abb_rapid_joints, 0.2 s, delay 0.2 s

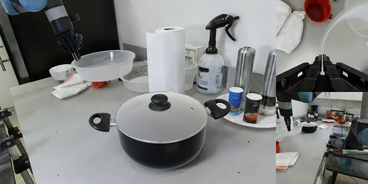R joints -176 -79 117 -136 -100 -37, 517 126 197, 15 -17 -97, 62 -75 23, 3. Camera 259 -679 392, 51 74 -44, 79 -60 -9
MoveAbsJ [-176.0,-78.5,116.9,-136.4,-100.4,-36.7], vmax, fine, tool0;
g_MoveTo 2.8;

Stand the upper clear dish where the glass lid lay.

MoveAbsJ [-180.7,-87.9,134.4,-140.5,-102.3,-17.7], vmax, fine, tool0;
g_MoveTo 0.1;
